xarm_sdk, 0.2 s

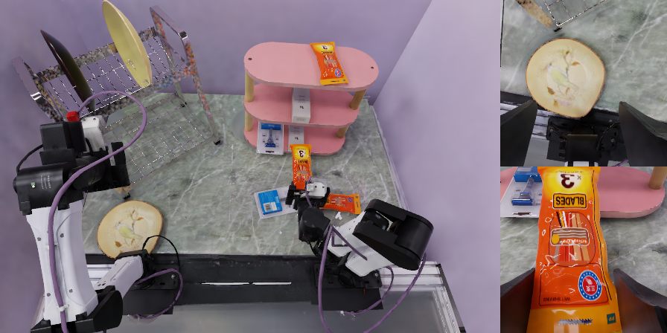R 265 -185 108, 100 -7 -4, -7 -100 2, 69. L 174 338 316, 62 11 -78, 17 -99 0, 77. Camera -172 13 941, 52 -2 -85, -1 -100 2
right.set_servo_cartesian([265.4, -184.5, 107.6, 159.1, -87.5, 16.7])
right.set_gripper_position(674)
left.set_servo_cartesian([174.2, 337.6, 315.7, -179.9, -39.0, 9.7])
left.set_gripper_position(750)

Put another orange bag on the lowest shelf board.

right.set_servo_cartesian([267.4, -184.8, 107.9, 161.9, -87.5, 13.5])
right.set_gripper_position(534)
left.set_servo_cartesian([174.1, 337.4, 315.4, -180.0, -38.8, 9.8])
left.set_gripper_position(752)
